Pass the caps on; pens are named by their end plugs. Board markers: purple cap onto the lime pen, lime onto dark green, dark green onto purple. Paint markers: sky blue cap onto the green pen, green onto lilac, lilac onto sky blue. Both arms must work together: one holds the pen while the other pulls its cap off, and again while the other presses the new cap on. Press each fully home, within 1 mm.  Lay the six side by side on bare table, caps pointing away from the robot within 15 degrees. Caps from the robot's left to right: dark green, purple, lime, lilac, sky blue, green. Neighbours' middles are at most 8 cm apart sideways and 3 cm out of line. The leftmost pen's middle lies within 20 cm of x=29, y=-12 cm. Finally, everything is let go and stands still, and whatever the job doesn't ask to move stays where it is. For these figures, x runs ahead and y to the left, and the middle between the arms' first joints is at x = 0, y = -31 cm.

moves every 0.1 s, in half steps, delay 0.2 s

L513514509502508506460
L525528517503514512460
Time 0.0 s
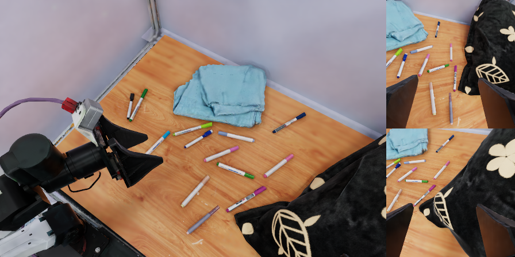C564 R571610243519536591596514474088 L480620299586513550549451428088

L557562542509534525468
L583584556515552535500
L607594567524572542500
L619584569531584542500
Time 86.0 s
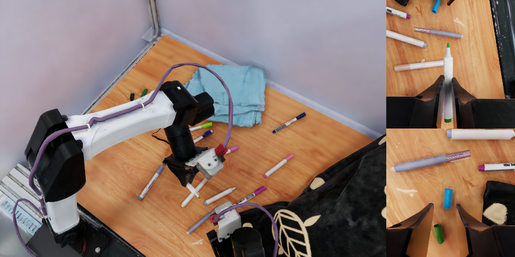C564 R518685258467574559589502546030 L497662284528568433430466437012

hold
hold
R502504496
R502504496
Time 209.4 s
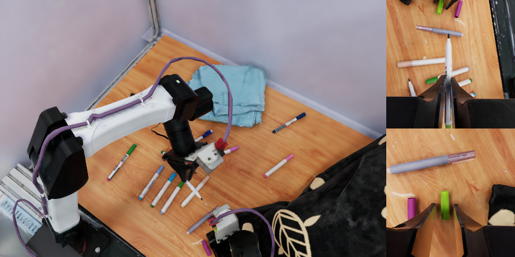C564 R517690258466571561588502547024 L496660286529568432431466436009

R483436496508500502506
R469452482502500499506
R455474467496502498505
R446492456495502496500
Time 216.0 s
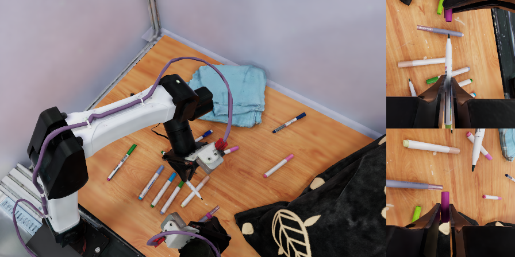C564 R511670267487562577552438559011 L497660286529568433431466436009

R491468515512500504491
R499484506507500503491
R502494499
R502496499
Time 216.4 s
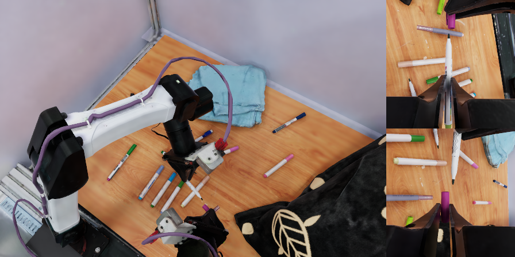C564 R508664271486555582554434553011 L497660286529568433431466436009

hold
R502504496
R502506496
R502508496
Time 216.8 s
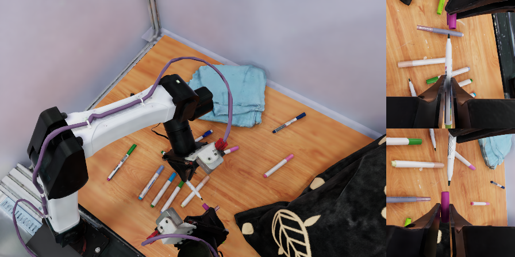C564 R508663272486554583554434552011 L497660286529568433431466436009

R502508496
R502508496
R502506496
R502506496
R502506496 L499504498495498496492
R502508496 L500510496490496492492
R502508496 L500512493489496490492
R502508496 L506508494489496486492
R502506496 L510500501492496484492
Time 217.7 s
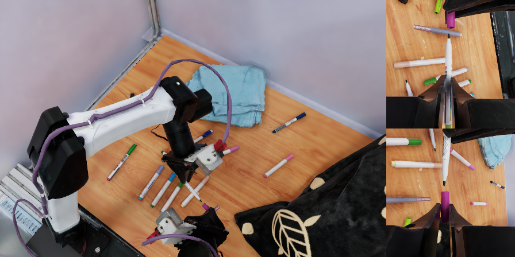C564 R508663272486554583554434552011 L496661285528567431431464437009

R502506499 L513496501497498483492
L511492502499500487492
L510490501500500488492
L508488502501500490492
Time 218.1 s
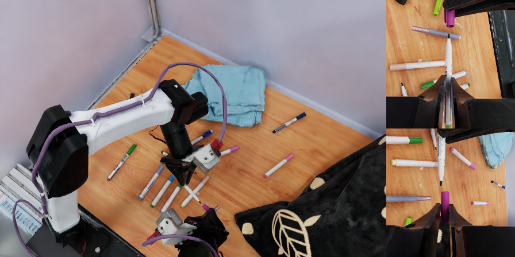C564 R508663271486554583554434552011 L495663285531563429432462437009

L508488502501500490492
L507490500501502490492
L506490501500502493492
L503492501
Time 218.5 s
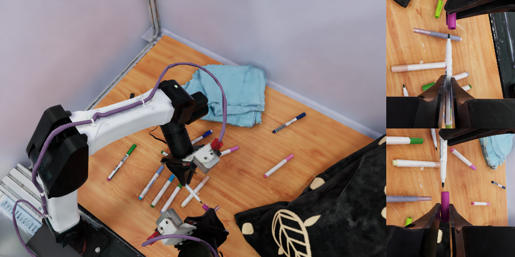C564 R508663271485554583554434553011 L496663285532562429432464437009

L501492502
L500494500
L498494501
L500494500
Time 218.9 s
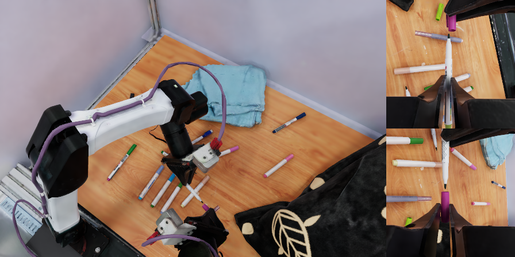C564 R508663271485554583554434553011 L497663285534561428430465437009

L500494500
L500494500
L500496500
hold
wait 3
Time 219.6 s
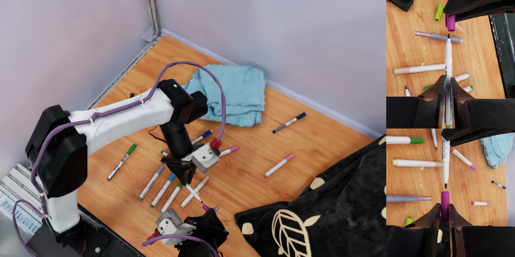C564 R508663271485554583554434553011 L496662285534561428430465437009

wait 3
L499500498
L501500494
L502500492500502500492
L503500486501504502492
L503502486
L504502483501504502492
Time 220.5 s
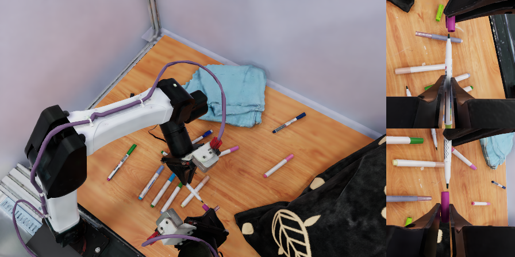C564 R508663271485554583554434553011 L497662285534561429430466437009

L503502486
L502504489
L502506492
L502506492
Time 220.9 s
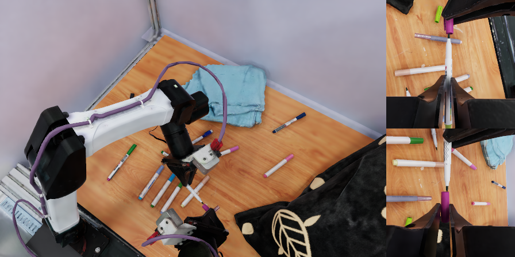C564 R508663271485554583554434553011 L497661284533562429429467438009

L502506492
L502506492
L500506496
L499506498
L498504501
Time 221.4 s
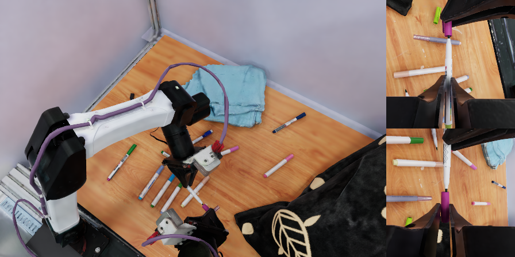C564 R508663271485554583554434553011 L497661283533562428429466439009

L497504499
L496504500
L497504499
L497504499
hold
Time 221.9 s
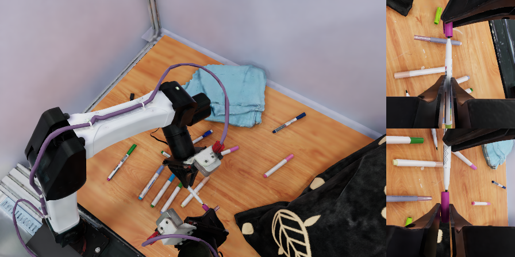C564 R508663271485554583554434553011 L497662283533562428429466438009

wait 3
L502500499
L503500498
L507500493
L511500491
R497498502 L511500488
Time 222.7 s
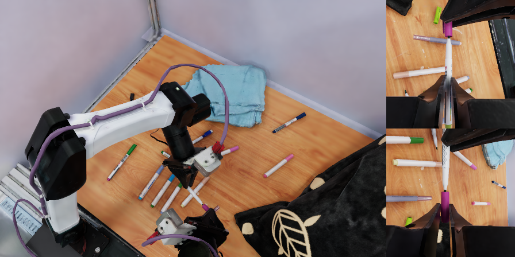C564 R508663271485554583554434553011 L497662283532562428429466438009

R494498506 L510500489499498498492
R492498510 L510500489
R491496513 L509498487499496498492
R488490515 L512494485497494499492
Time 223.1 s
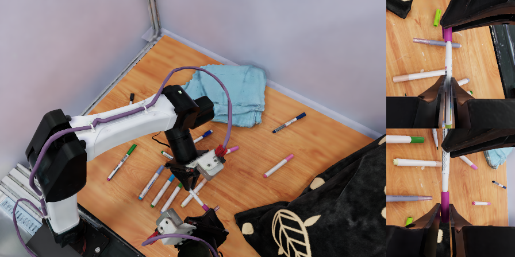C564 R508664271486555582553434553011 L499662281532562429429466439009

R486486519 L513490483496494498492
R481476522506500506491 L513484480494496494492
R476470522510498508491 L517482478490498492492
R467460523513496513491 L519476474486498490492
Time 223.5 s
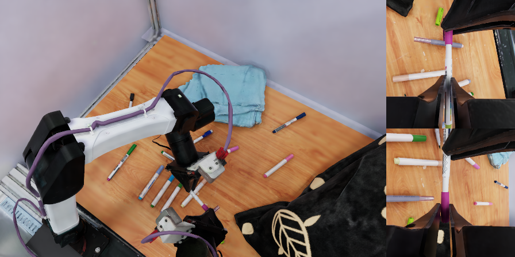C564 R508666272486556582553435554011 L499664281533564430430467437009

R458452527515492516491 L524474471483498487492
R448442533520490520491 L528470466480500484492
R435430539524486527491 L534464460477500482492
R423418546529484531491 L541458453473500477492
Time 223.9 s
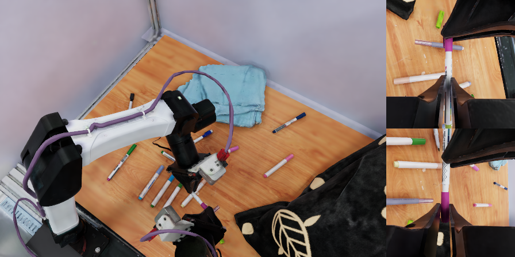C564 R507665273486556582553435554011 L500664280534564431430467436009

R410404552533480538491 L547452444470500474492
R415406549532480536491 L547454447471502473492
R419408544531480535491 L542456450472502475492
R418406542531480535491 L542454450472502475492
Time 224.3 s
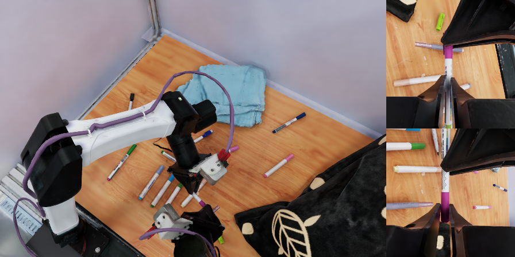C564 R506665274485554583554435553011 L501663279534563430430467436009

R418406542531480535491 L543454452472502475492
R451434527520488520491 L525466468480502484492
R480464510510496508491 L508480486490500492492
R495478503504500502491 L501486494493500497492
R510492494498504497491 L494492502497500502492
R508490495 L493490500
R507490496 L494490499
R504488495 L496490498
R501486497499502498491 L496488498494500499492
R501486497 L496488498
R502486496 L496488498
R502486496 L498490497
R503486498 L497490495
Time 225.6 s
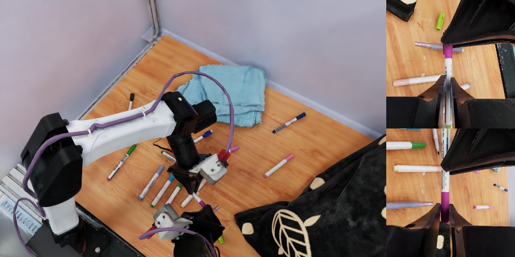C564 R506665274485555582554435553011 L501664279534563430430467436009

R503486498 L498490494
R504488500 L500490496
R506492501 L501492497
R504494502 L500496500
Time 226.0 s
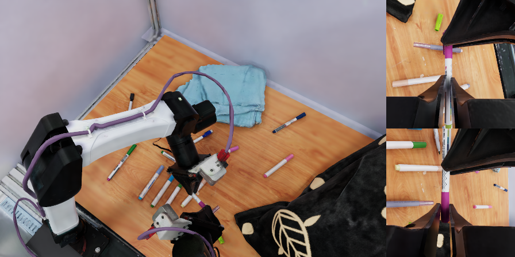C564 R506665273485556582553435554011 L500663279534562429430467437009

R504496502
R504498502
R504500502
R504500502
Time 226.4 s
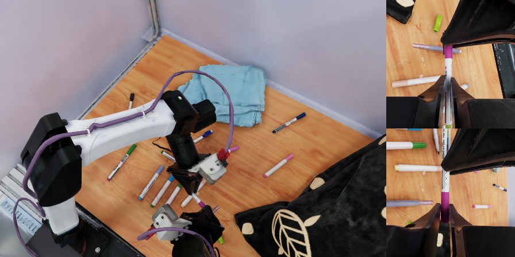C564 R506664273485556582553435554011 L500662279534562429430466437009

R504500502
R504500502
hold
R501500502503500501523
R501500502503500501523
R500500500503500501521
R493502500 L506506506
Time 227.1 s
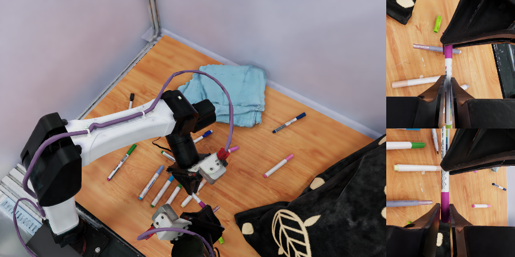C564 R507663273487555582554434553021 L500662278534561428430465437009

R490504499499494503500 L511508510507500496492
R490504499499494503500 L511508510507500496492
R488504500499494503500 L511508510507500496492
R491494486499494503500 L500510512507490496492
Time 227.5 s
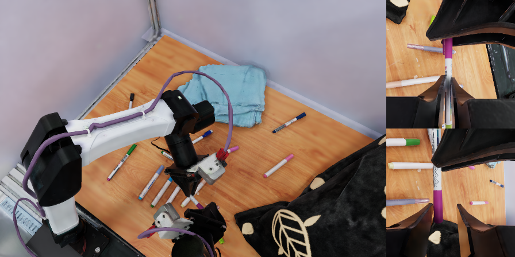C564 R508663273489555583554433551032 L499661277533560427431463438009

R494486475499494503500 L488512515508480497492
R504482455496500509500 L459518526512454497492
R511478439491502515500 L440518536515430498492
R517510437478510533500 L429520549520412494492
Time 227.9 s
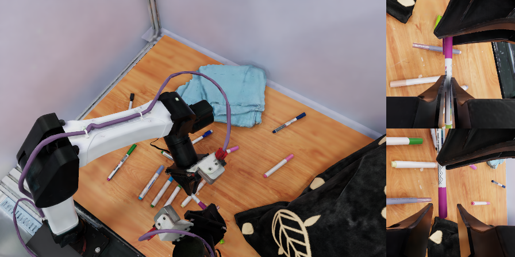C564 R508663272488555583554434552032 L499663279538561430433466434009

R522546446466516543500 L434524563525402494492
R529588453454522555500 L439532572526396496492
R534610457444526561500 L440538578525394498492
R525604458447522562500 L438538582524390501492
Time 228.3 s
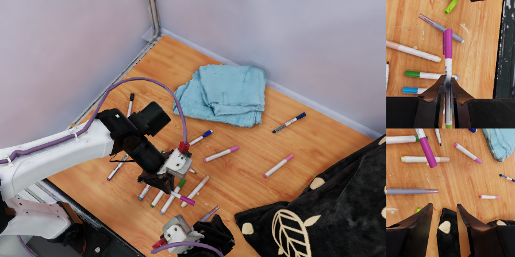C564 R511662265483557580565445553032 L485665282562564454463473411009

R510590460451520562500 L434534587523388502492
R499576465460514553500 L428534588522386505492
R492564469466510547500 L421534588521386508492
R487542480476504537500 L414536585521386510492
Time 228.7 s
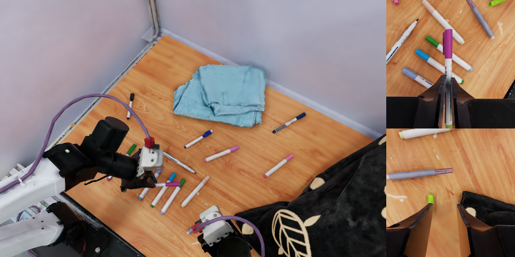C564 R519676261478568570584477549032 L475670289575566496509483402009

R485526488485502528500 L409536584519386512492
R484512494491500520500 L413534579516392511492
R485508495494498513500 L417532571515400509492
R488506496495498508500 L434544561513420509492
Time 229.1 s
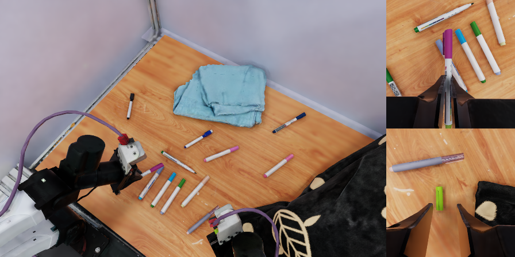C564 R520683258470572563588496546032 L464674298565567536554493416009

R491506496496498505500 L447558548511438507492
R492508495 L465564539510458505492
R493508497 L482560531511472502492
R495508496 L495538529513482499492
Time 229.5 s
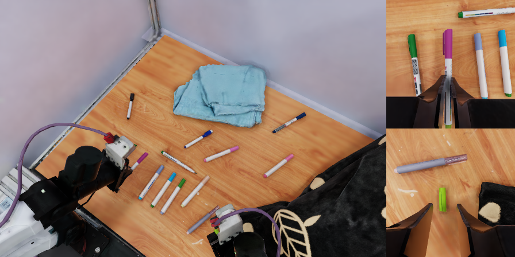C564 R519683258468571563588499547032 L455681304546568557578498438009

R496504498 L501522528516486495492
L504506528516488495492
L501506523514490496492
L497504518511490498492
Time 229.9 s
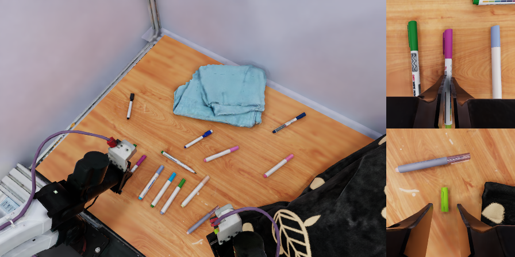C564 R518684257467572561588501547032 L453689305542569559582500442009

L496504517509490499492
L494504513509490499492
L494502513509490499492
L493504511507490500492
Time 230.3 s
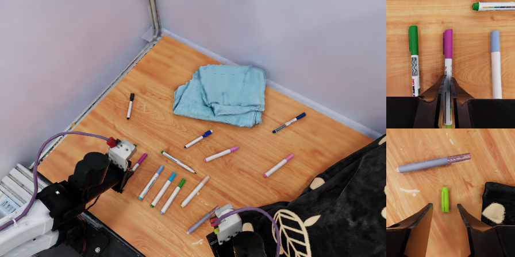C564 R518684257466572561588501547032 L454689306543567561582499443009

L493504511508492502492
L493502511506492501492
L495500510506494501492
L497498507
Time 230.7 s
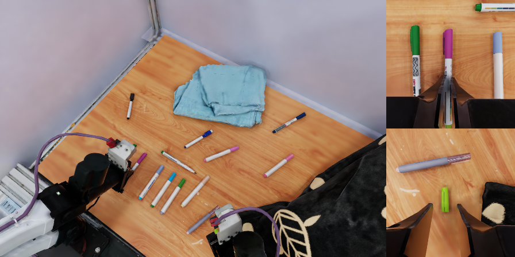C564 R518684257466572561588501547032 L454690306542566563583500444009

hold
hold
hold
hold
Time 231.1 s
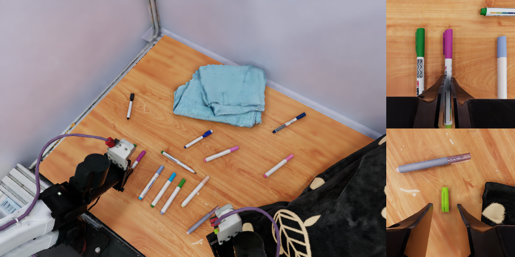C564 R518684257466572561588501547032 L453689308540565565585502447009

hold
L501502497500502500516
L501502497498502501516
L501502497498502501514
hold
